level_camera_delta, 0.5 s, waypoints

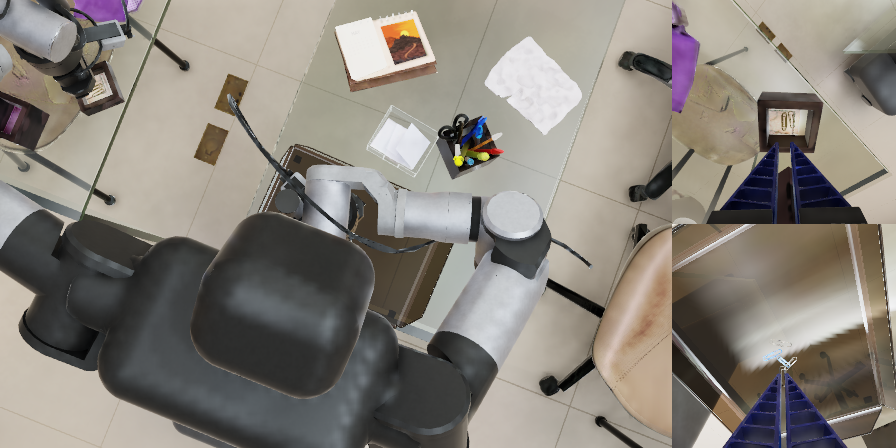R -5 1345 94, 0 100 0, 70 0 71, 7. L -470 1337 371, 0 100 0, 43 0 -90, 15. Camera 1408, -1 100 8, 100 1 0

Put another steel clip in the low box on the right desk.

R508492502501500500498 L508495497500498500499
